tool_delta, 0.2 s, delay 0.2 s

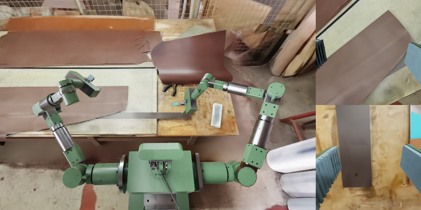R 182 1078 565, -26 97 0, 0 0 100, 62. L -358 804 571, 3 83 56, 79 33 -52, 86. Camera 1136, 0 88 48, 100 0 0

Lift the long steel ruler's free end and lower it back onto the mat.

R504478503500499499504 L500500500500500500500
